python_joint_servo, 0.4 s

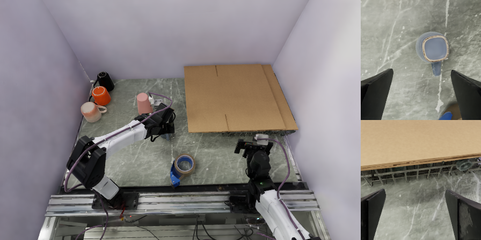R joints 12 28 0 19 20 0, 263 -308 113, 98 -14 -14, -13 -99 5, 92. L joints -37 90 63 -31 -26 -36, 323 124 114, 65 5 -76, 10 -99 2, 91. Camera -178 9 956, 55 2 -83, 3 -100 0
right.servo_j([0.212, 0.490, -0.001, 0.338, 0.341, -0.002])
right.gripper.move(0.092)
left.servo_j([-0.641, 1.573, 1.102, -0.541, -0.456, -0.628])
left.gripper.move(0.091)

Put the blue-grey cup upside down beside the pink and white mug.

left.servo_j([-0.677, 1.678, 1.266, -0.688, -0.499, -0.733])
